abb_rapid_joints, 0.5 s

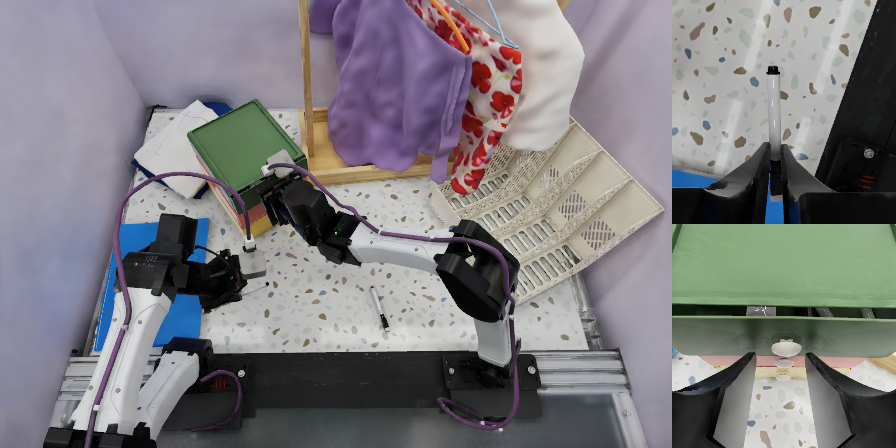R joints 59 113 78 18 23 5, 350 153 183, 79 55 -27, 58 -81 3, 43. L joints -6 47 46 -71 36 60, 133 214 153, 19 -60 -78, -95 -30 1, 9. Camera -157 31 973, 48 -1 -88, -1 -100 1
T_ROB_R: MoveAbsJ [58.6,112.6,77.9,18.2,22.6,4.7], vmax, fine, tool0;
T_ROB_R: g_MoveTo 43.1;
T_ROB_L: MoveAbsJ [-6.0,47.0,45.7,-70.9,35.6,60.4], vmax, fine, tool0;
T_ROB_L: g_MoveTo 9.4;

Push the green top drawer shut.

T_ROB_R: MoveAbsJ [58.2,112.5,79.6,18.7,22.9,4.7], vmax, fine, tool0;
T_ROB_R: g_MoveTo 44.5;
T_ROB_L: g_MoveTo 0.0;
